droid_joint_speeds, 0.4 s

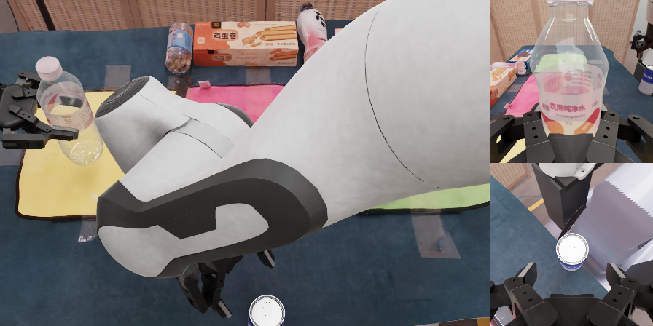R joints -11 6 62 -139 -3 111 142, 208 21 139, -35 -38 -86, -74 68 0, 85. L joints 19 26 12 -118 -58 84 106, 479 291 183, 0 -95 -31, -100 0 1, 54. Camera -1 31 813, 52 -2 -85, -4 -100 0

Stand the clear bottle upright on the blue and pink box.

[0.04, 0.15, -0.06, -0.20, -0.15, 0.27, 0.12, 0.00, 0.00, 0.00, 0.00, 0.00, 0.00, 0.00, 0.00, 0.84]
